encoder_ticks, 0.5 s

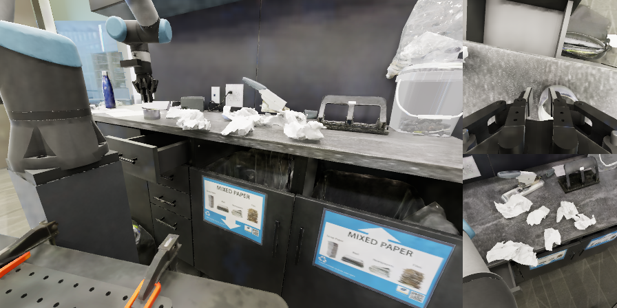R joints -157 -71 105 -123 -93 192, 464 330 105, 0 -6 -100, -19 98 -6, 22. Camera -152 -470 150, 83 46 -32, 49 -87 2
265,1244,3248,645,988,4237,22

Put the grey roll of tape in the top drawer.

234,1274,3184,663,1024,4330,22
